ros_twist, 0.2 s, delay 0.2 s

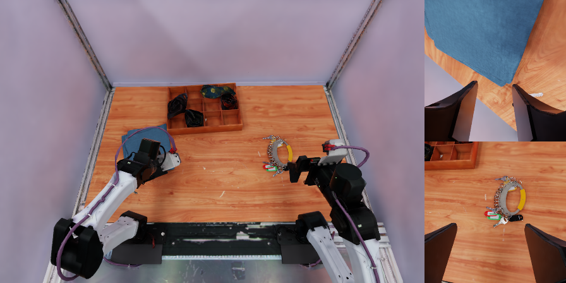R 178 -265 251, 92 18 -34, 15 -98 -12, 88. L 237 295 91, 52 7 -85, -79 -36 -51, 47. Camera -167 25 972, 51 1 -86, 0 -100 -1

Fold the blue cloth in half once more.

right_twist: {linear: {x: 0.000, y: 0.000, z: 0.000}, angular: {x: 0.00, y: 0.00, z: 0.00}}
right_gripper: {position: 0.088}
left_twist: {linear: {x: 0.001, y: 0.000, z: -0.030}, angular: {x: 0.24, y: 0.11, z: -0.17}}
left_gripper: {position: 0.046}
